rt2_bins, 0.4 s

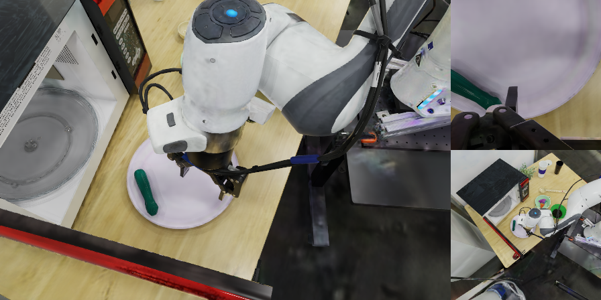R 521 350 102, 12 12 -99, -89 45 -6, 80. Camera 464 547 637, 4 -45 -89, -100 -8 0

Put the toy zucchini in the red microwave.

0 158 120 120 114 133 184 23
